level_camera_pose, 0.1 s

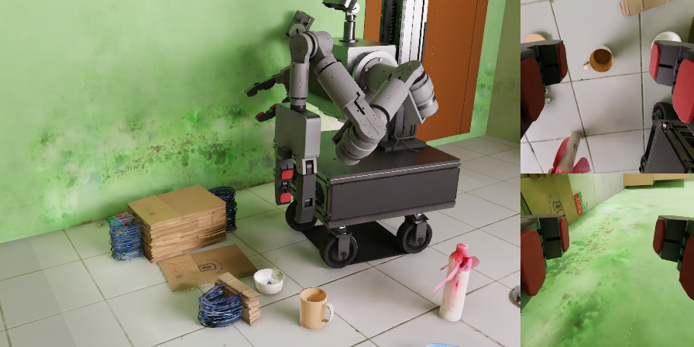R -28 521 2314, -88 38 -29, -37 -92 -11, 106. L 93 601 1363, -2 100 1, -36 -2 93, 106. Camera 994, 0 34 94, 100 0 0
R493630829412538471463408489106 L523650591498600501464498593106

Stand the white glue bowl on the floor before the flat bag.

L523651591498600501464498593106
